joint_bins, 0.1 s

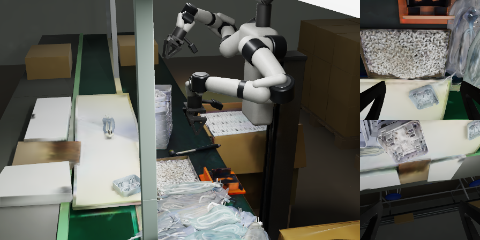R joints 38 93 93 -141 6 -47 -71, 355 -191 455, 55 14 -82, 1 98 18, 89. L joints -4 73 -7 -141 -24 -51 -92, 311 185 258, 0 0 -100, 0 100 0, 89. Camera 679 1745 944, -18 -91 -38, -98 20 0

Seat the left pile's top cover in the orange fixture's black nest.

125 127 122 130 128 129 128 253 128 128 128 128 128 128 128 252
